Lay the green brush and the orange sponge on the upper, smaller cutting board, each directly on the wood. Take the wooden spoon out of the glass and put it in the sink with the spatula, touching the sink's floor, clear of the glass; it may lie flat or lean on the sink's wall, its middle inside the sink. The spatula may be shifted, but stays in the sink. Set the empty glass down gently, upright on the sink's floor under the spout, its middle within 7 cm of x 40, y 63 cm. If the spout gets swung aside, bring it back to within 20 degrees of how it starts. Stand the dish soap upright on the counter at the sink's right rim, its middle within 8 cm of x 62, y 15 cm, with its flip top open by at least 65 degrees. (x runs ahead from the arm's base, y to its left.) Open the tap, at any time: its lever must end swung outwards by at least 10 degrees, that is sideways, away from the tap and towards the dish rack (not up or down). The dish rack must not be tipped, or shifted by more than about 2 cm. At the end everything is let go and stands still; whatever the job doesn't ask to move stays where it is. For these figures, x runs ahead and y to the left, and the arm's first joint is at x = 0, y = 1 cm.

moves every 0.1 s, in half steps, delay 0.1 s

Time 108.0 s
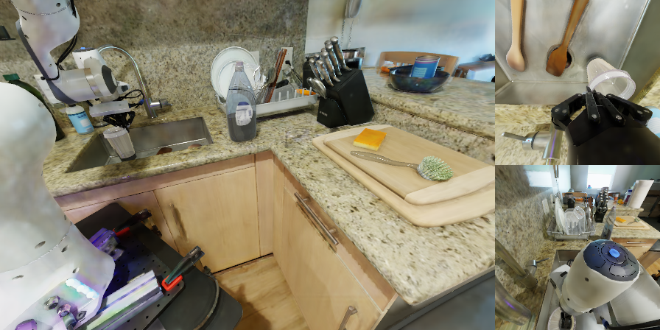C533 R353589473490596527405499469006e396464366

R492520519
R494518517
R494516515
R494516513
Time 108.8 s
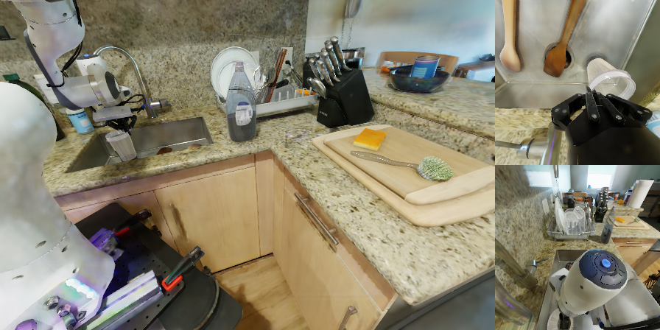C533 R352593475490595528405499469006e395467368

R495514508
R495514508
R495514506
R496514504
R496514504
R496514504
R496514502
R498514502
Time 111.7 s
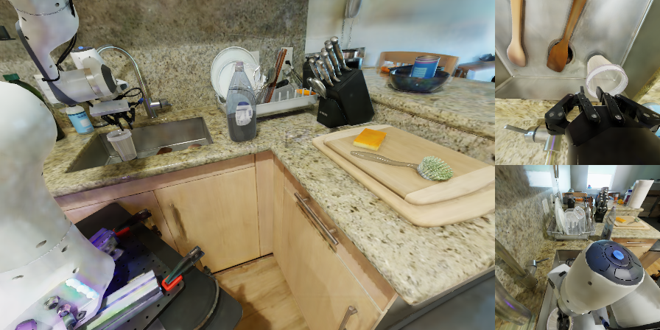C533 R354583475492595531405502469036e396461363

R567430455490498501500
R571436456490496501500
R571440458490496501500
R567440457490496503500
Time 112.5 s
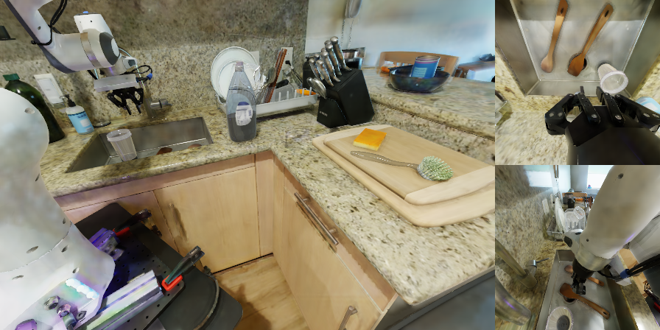C533 R376563467495597525405503470036e404449348

R563438463492494503500
R563440463492494503500
R564442465492494503500
R564442467492494503500
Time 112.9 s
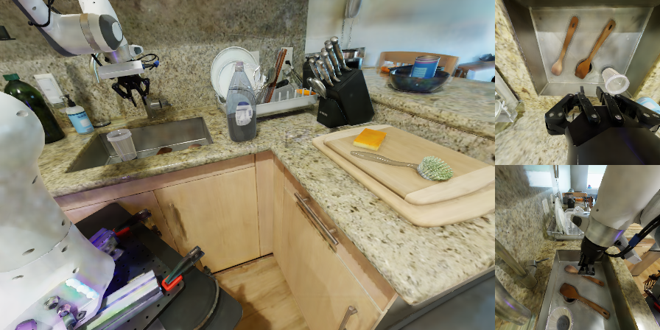C533 R388554463496597522405503470036e406444341

R564444467494494503500
R566444469494494503500
R568446469494484503500
R570448472492474501500
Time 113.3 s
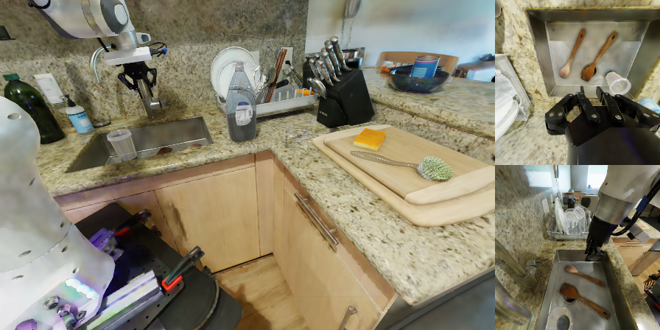C533 R399546459497598519405503469036e407442335

R571450474492462501500
R571450478492454499500
R570448484492450501500
R570446490492446501500
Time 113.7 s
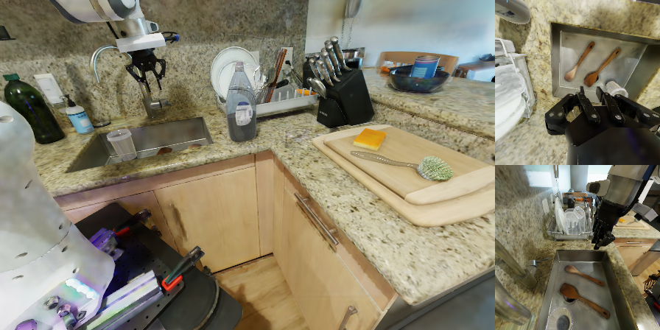C533 R411539454498599514412505453036e408440330

R569448492492446501500
R571450494492444501500
R571452496492444501500
R573452496492444501500
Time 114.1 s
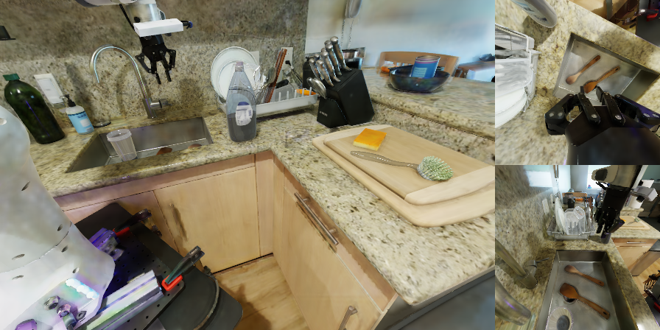C533 R424532451499600509426505433036e409440329

R575454498492442501500
R579456499492442499500
R583458499492440497500
R584462501492440497500
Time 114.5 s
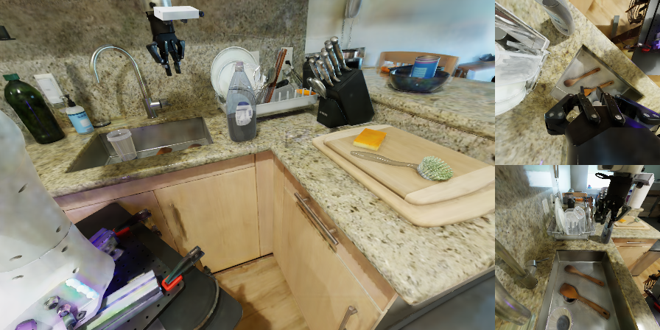C533 R436526447500600504446503416036e411440328

R584466503492438497500
R584468505490438497500
R584472507492442499500
R583474509492448499500
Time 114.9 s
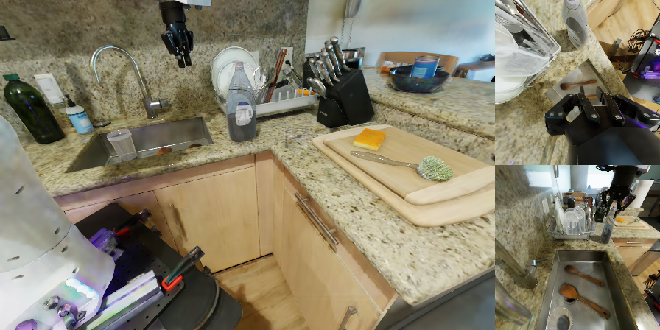C533 R449520444503600500470501404036e413440329

R588476508496456504505
R590476508498464504505
R594478507499468506507
R594480507499470508500
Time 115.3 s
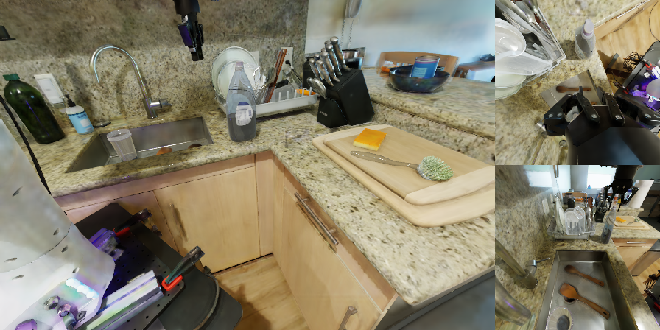C533 R462516441505600499486499401042e416441330

R594484507501470508506
R594488509501468508500
R587492510501470508507
R577494513501472510500
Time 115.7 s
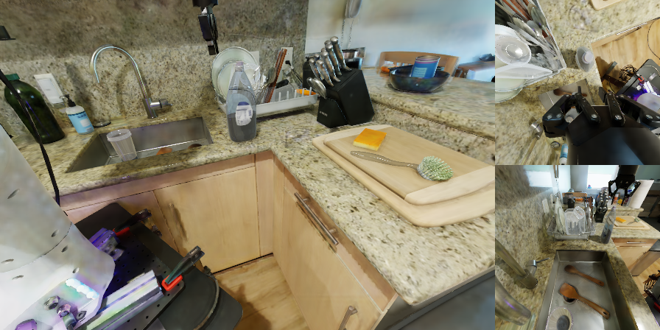C533 R476513438505600498497499400049e419441331

R565496515501474510500
R542498521503480508500
R532500524503482508500
R526500523503484508500
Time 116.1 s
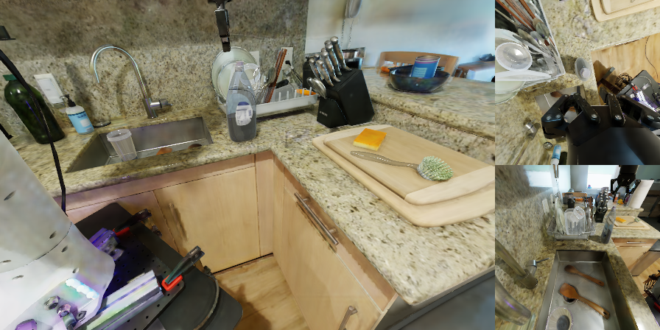C533 R484512436504600498505498400052e422443333

R526498521503484508500
R526500519503486510500
R526500519503486510500
R524502521503486510500
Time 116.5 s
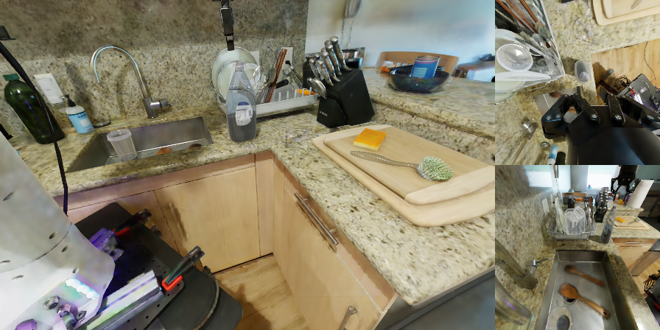C533 R488512436504600498508498400052e424443333

R522502523503486508500
R522502523505486509500
R516502522505488509500
R509502523503490508500
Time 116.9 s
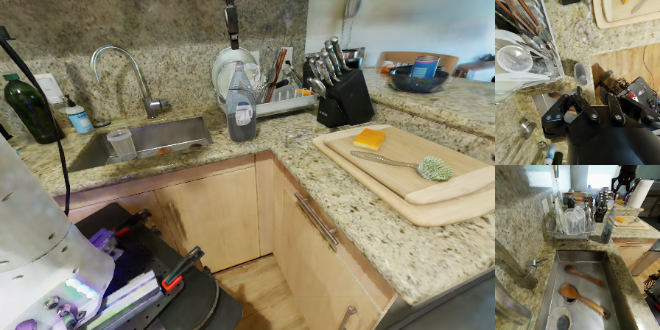C533 R490511435504600498511498401052e425444334

R505504523503492508500
R503504525503492510500
R503506525503492508500
R503504525505492509500
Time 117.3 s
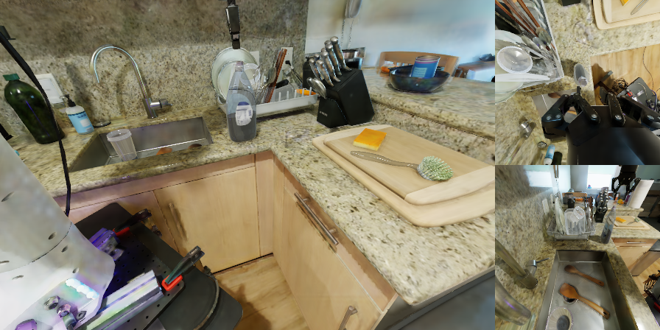C533 R491511435504600498511497401052e425444335

R502504522505492509500
R500502518503496506500
R499500512
R495498506
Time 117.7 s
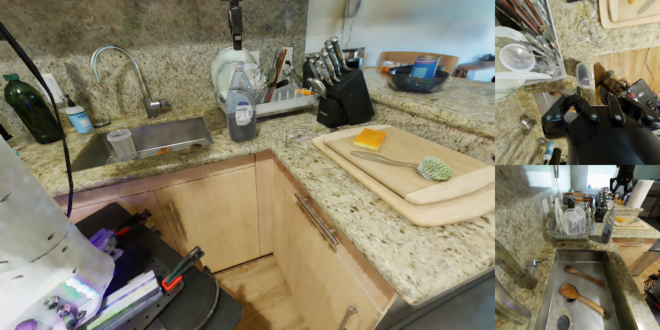C533 R492512438500600499514499401052e427445336

R496498502
R496498498
R496498496
R498500496
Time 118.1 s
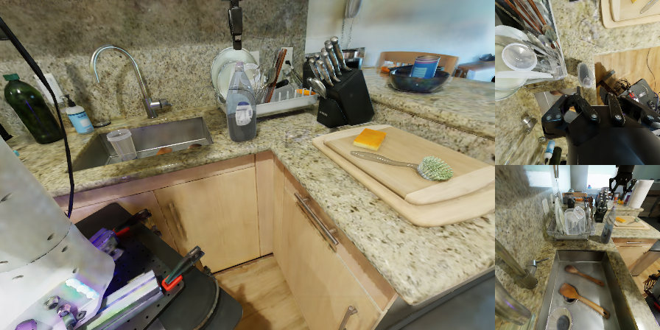C533 R491512439500600500515500401052e428446337

R498500496
R498500496
R498500496
R498500496
R498500496
R498500496
R498500496
R498500496
R498500496
R498500496
R498502496
R498502496
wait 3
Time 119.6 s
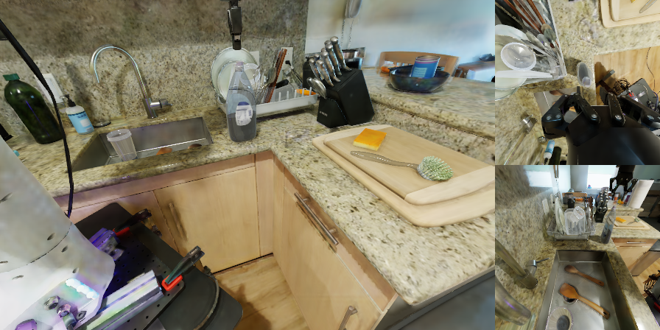C533 R491512438500600499514499401052e427445336

hold
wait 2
R504528502500506500500
R504556500500514500500
R504554502502512500500
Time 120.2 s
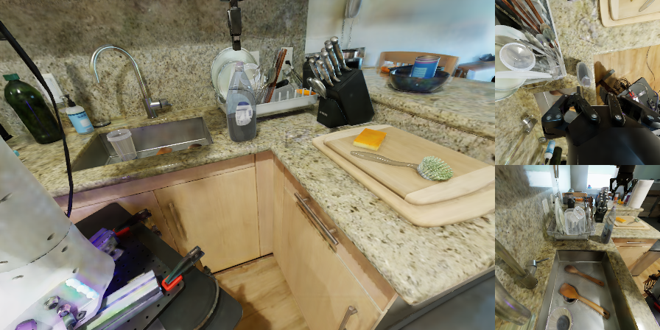C533 R491514438500600499512499401052e427445336

R504556502502512500500
R504552502502510498500
R504550504502508498500
R504548504
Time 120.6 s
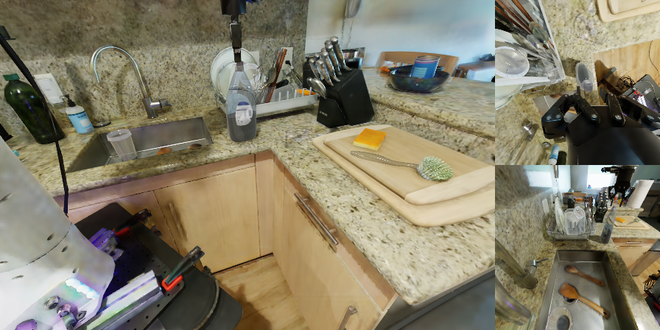C533 R491522437500600499506499400052e427445336

R504534504
R506520505502500498492
R505508507502500498492
R507502507502500498494
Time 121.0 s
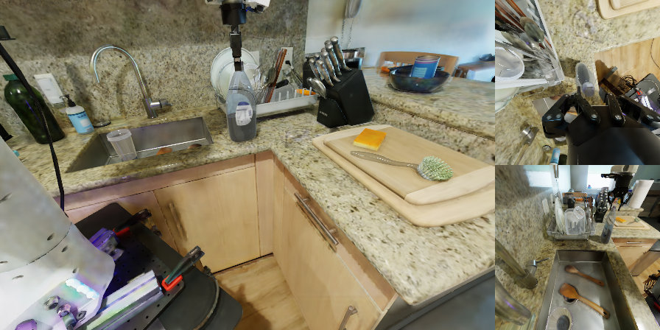C533 R491526437500600499505499400044e427445336

R505500507
R505500507
R506500505
R504502504
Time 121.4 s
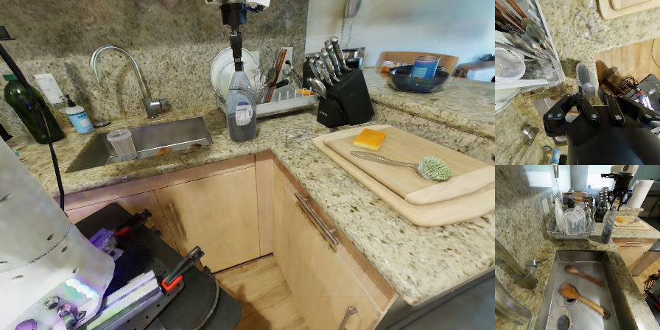C533 R491526438500600500505500400044e427445336

R504502502
hold
hold
R502502502500500500460
R500502502500500500460
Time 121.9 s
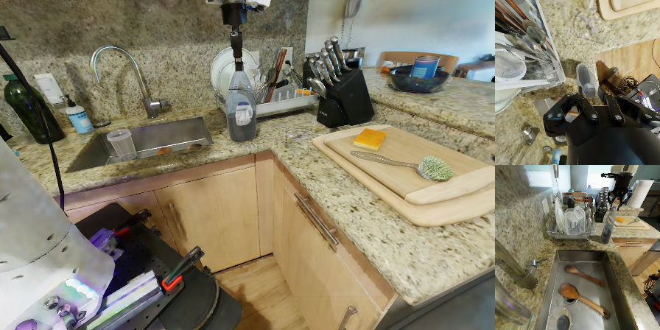C533 R491526438500600500505500400041e427445336

R500502502500500500460
R500502502498500500469
R500502502498500502470
R500502502498500502470
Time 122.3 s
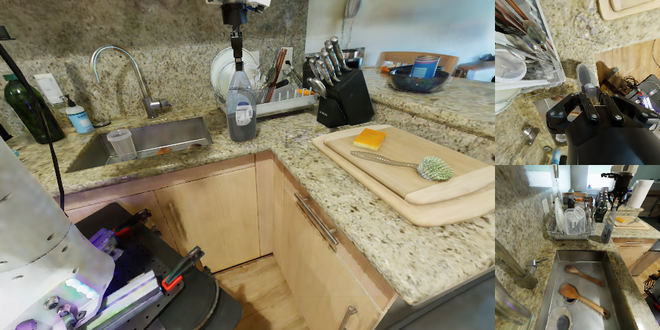C533 R491526438500600500505500400030e428446336

R500502502498500502470
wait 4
R500478500
R500452498
R500452498
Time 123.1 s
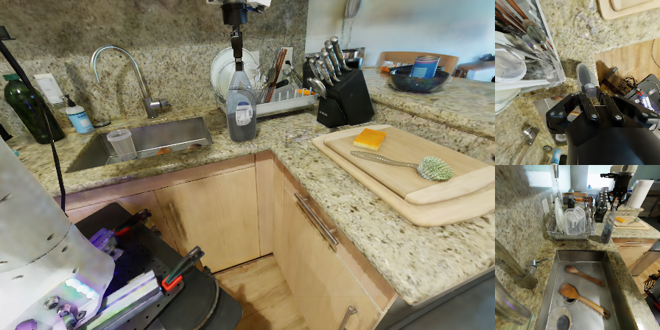C533 R491526438499600499505499400030e428446337

R500454500
R502460504
R502464504
R502468504
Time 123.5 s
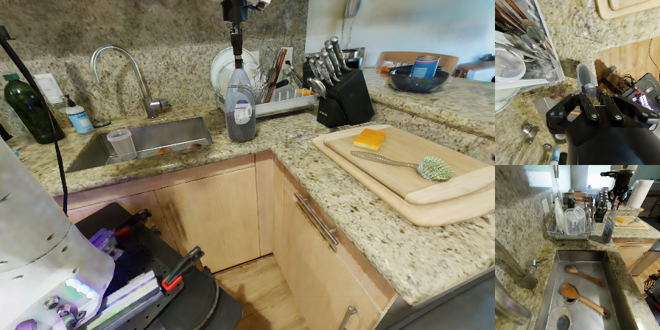C533 R491524438498600498505498400030e428446337

R502468504
R500470502
R498478500
R496486498
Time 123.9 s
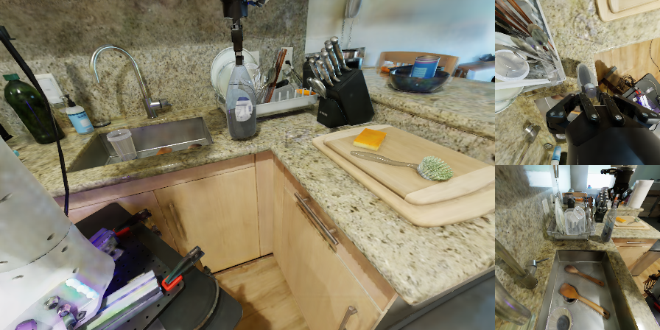C533 R492521439499600499505499400030e428446337

R494494495
R494498495
R496502496
R498504496
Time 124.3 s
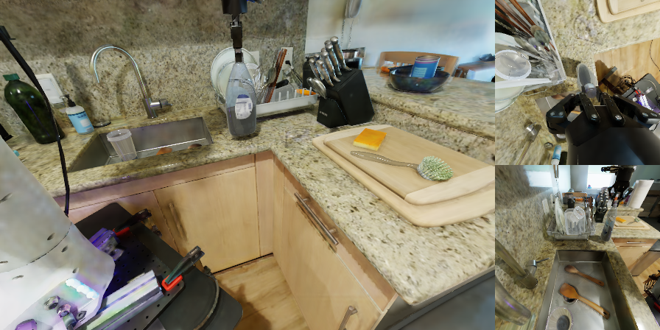C533 R492520438500600499505499400030e428446337

R498504496
R498504496
R484504500500516500490
R471504507500530498490
R458502513502542498490
R454500517502548498490
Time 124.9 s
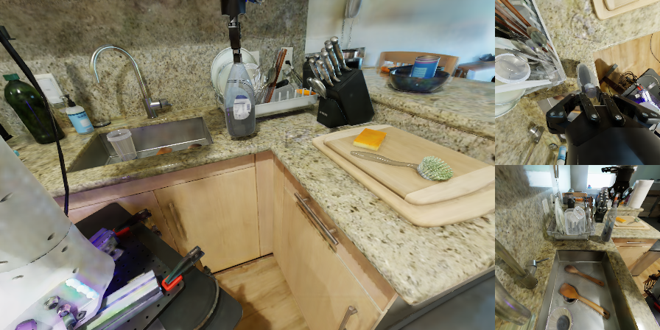C533 R489520439499600499493499400030e427446337

R454500519502552498490
R456500519502552498490
R458502519502552498490
R457502521502552498490
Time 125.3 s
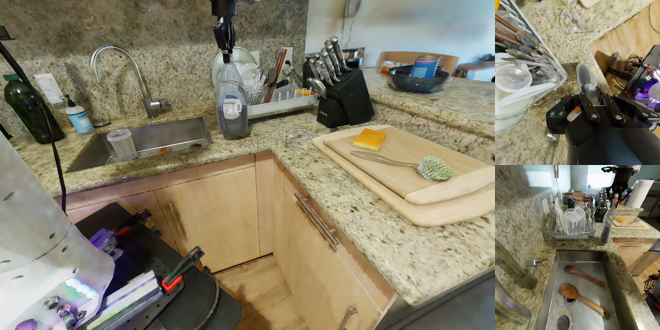C533 R481520441499600498468498405030e425445337

R460504520504554498490
R462506520504554498490
R474504515504538498490
R483512512504526498490
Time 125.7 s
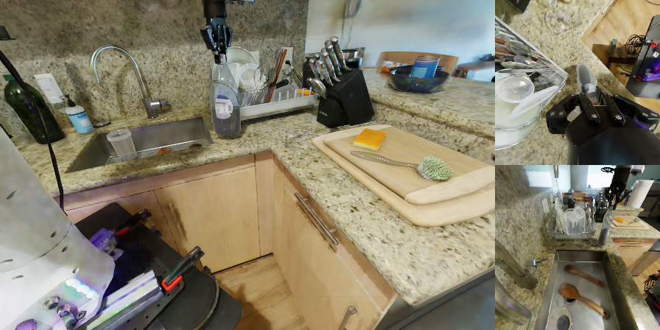C533 R475521443499600498444498417030e423445337

R489518511504516498490
R493522511504512498490
R495522509504506498490
R497522510
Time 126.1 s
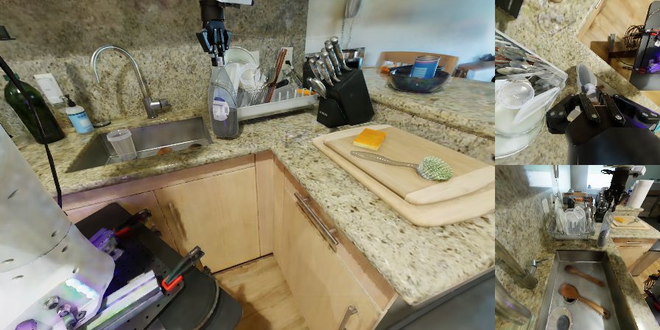C533 R474523444499600498439498421030e423444337

R499522510
R501522510
R501518510
R501512510
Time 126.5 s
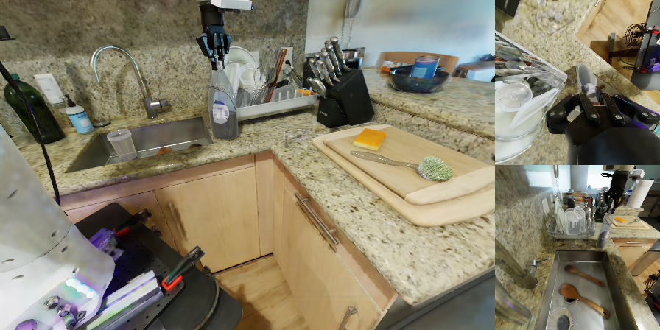C533 R473526444499600498438498421030e423444337

R501506510
R501508510
R501508510
R501508508
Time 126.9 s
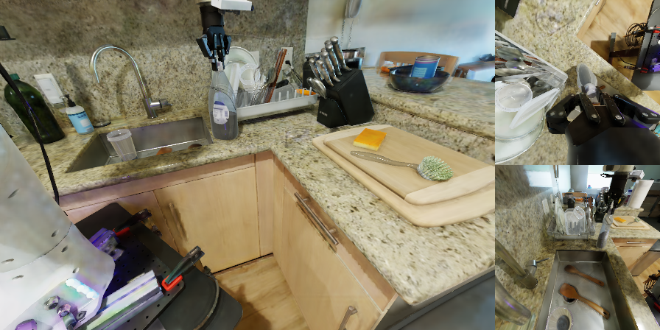C533 R474526444500600499438499421030e423444337

R499506506
R500506504
R500506502
R500506500
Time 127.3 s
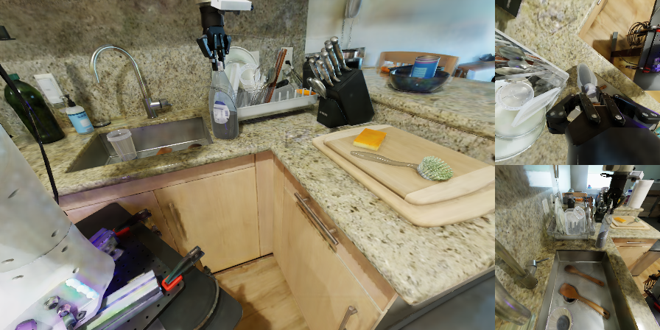C533 R474526445500600500438500421030e422444337

R500506500500502500516
R500506500500502500516
R500506500500500500516
R500506498498500502510
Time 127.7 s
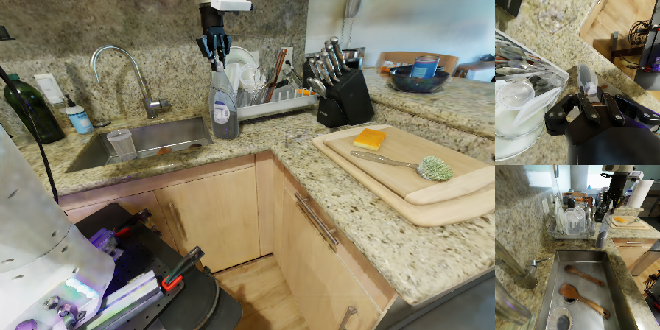C533 R473527445500600500438501422046e422444337

R502502496
R504500496
R502500498
R502500498
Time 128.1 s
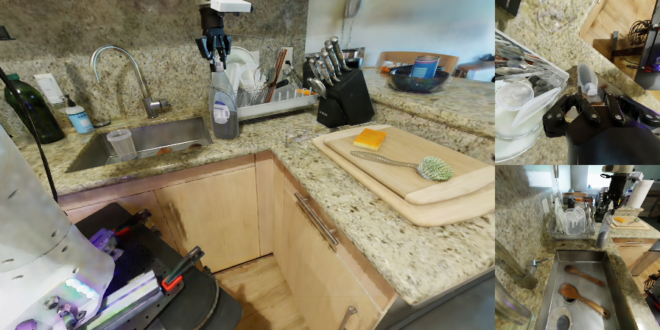C533 R474527445500600500438500422047e422444337

hold
hold
hold
R500480502
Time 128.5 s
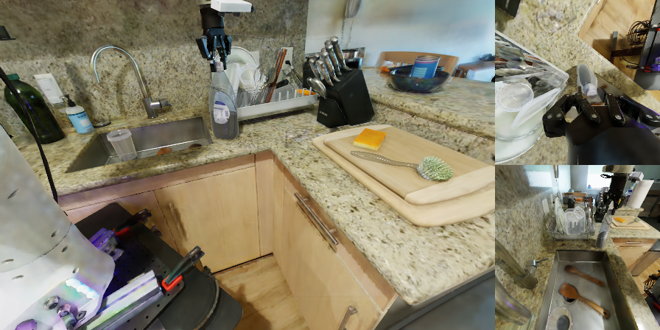C533 R474527445500600500438500422047e422444337

R502460504
R502460504
R502470504
R502484504
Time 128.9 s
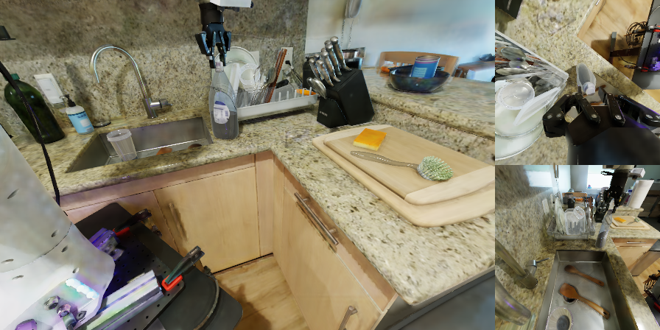C533 R473523445500600499438499422047e422444337

R502492502
R500494502
R502494502
R502494502
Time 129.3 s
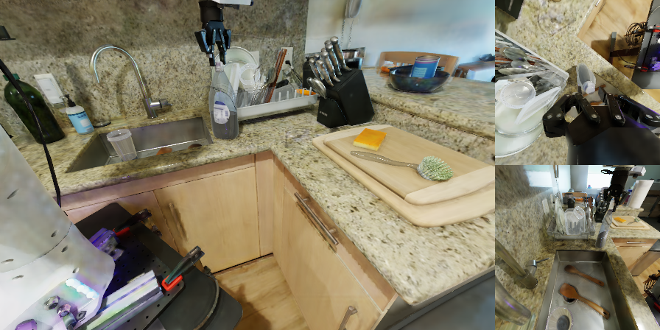C533 R474522445500600499438499422047e422444337

R502496502
hold
hold
hold
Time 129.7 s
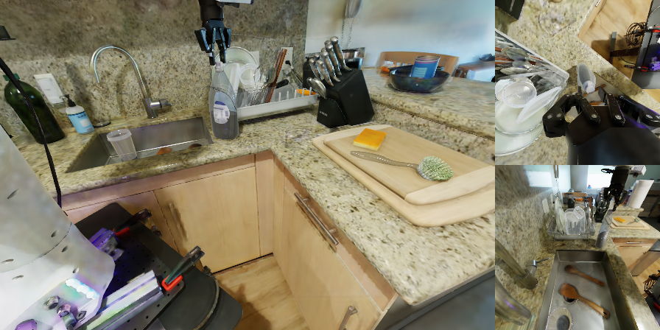C533 R474522445500600499438499422047e423444337

hold
R502502498500496500494
R505502494500492500494
R505502494502492500485
R503500494502494500490
R500500496502498500492
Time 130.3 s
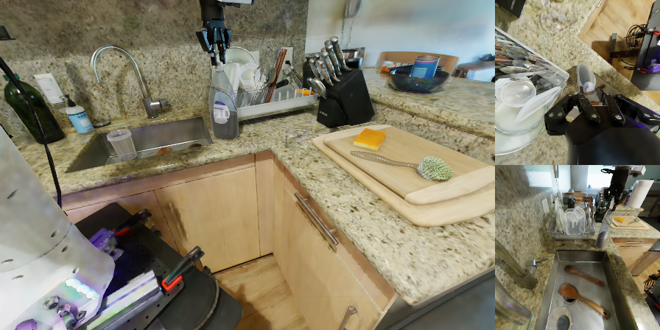C533 R474522444500600499440499420030e423444337

hold
R496502498
R496502498
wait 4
R498500498500500498470
R498500496500500498470
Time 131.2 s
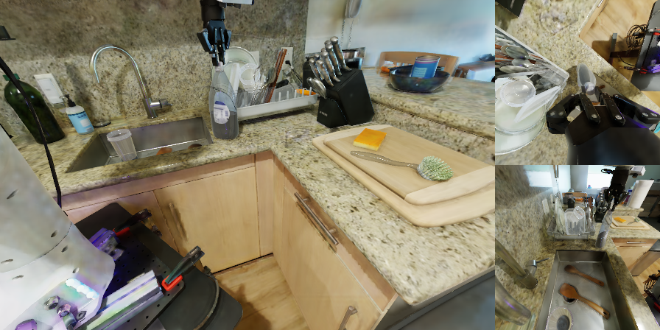C533 R474522444499600500440499420028e423444337

R500498498500500498473
R500500496500500498481
R500498498500500500481
R500498498500500500481
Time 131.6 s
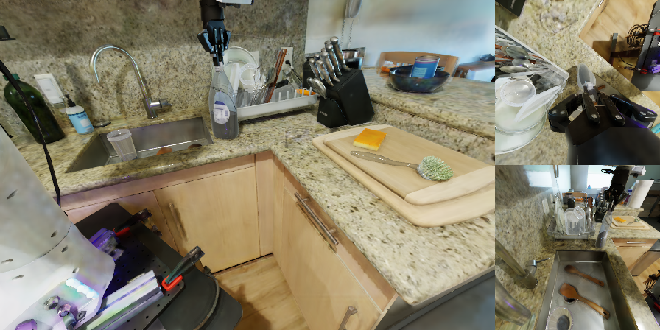C533 R474522444500600500440500420020e422444336

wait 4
R500498500503500506490
R500498500509500513490
R500496500516500522490
R502496500521500527490
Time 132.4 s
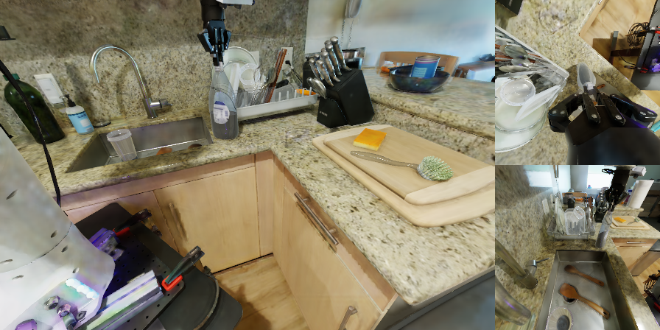C533 R474522444495600503440499420020e423444335

R502494498526500533490
R502494498530500538490
R502494498532500542490
R502494498533500544490
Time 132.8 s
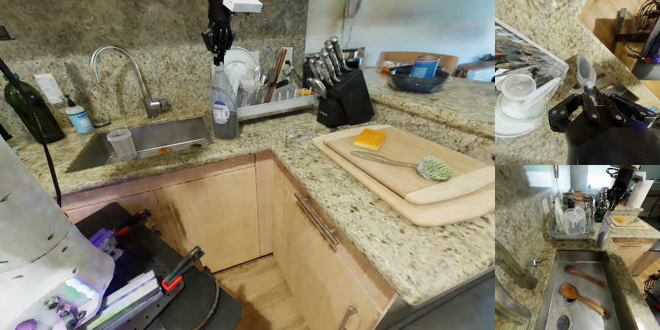C533 R474521444476596517441499420020e425443333

R502494498533500544490
R500494498531500544490
R500494498531498544490
R500494500531498544490
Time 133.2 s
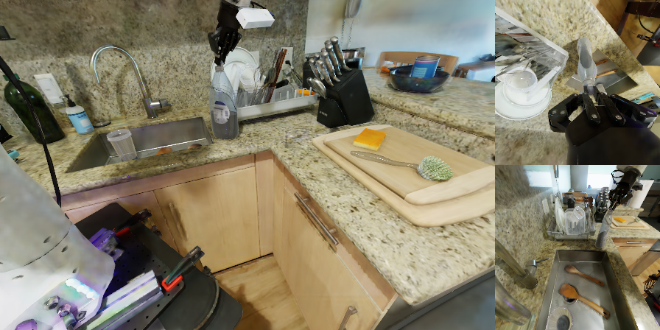C533 R475521443457584533440500420020e428443331

R502494502533498546490
R502494502533498546490
R504494502533498548490
R504496502533496548490
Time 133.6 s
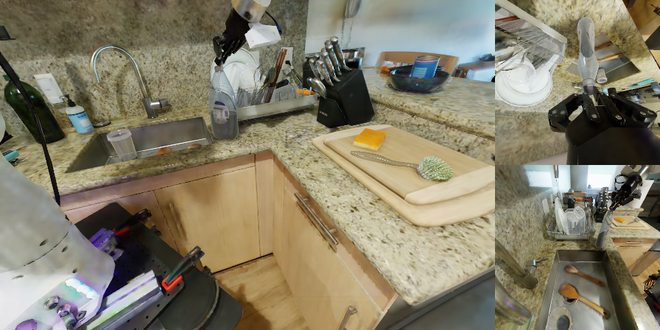C533 R475520443440566546439501420020e433445330

R506496503533496548490
R506496503533496548490
R506496503533496548490
R506496503533496548490
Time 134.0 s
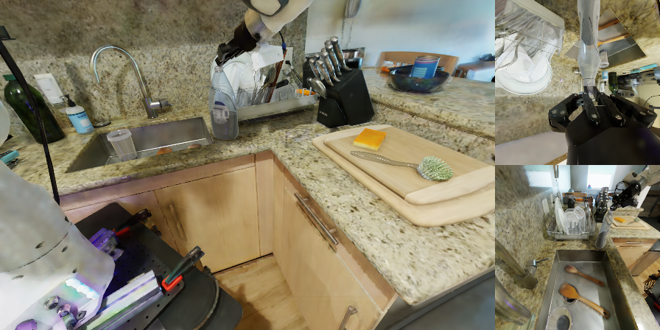C533 R475519442428542555439501420020e440448331

R506496503535496548490
R506496503535496548490
R506498505526496537490
R504498504515496524490
